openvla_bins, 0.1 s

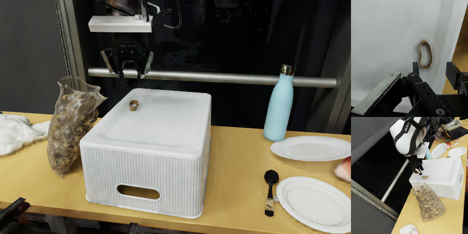R -123 -94 668, -1 90 44, -100 -2 3, 44. Camera 443, 1 -89 -45

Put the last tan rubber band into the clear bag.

128 134 131 128 126 127 125
